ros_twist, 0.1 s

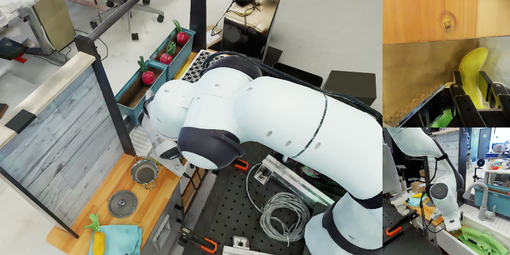R 602 -132 -69, 44 6 -89, 89 3 45, 24. Camera 223 340 915, 28 -54 -79, -89 -46 0

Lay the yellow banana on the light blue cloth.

twist: {linear: {x: -0.033, y: 0.002, z: 0.103}, angular: {x: 0.00, y: 0.00, z: 0.00}}
gripper: {position: 0.000}
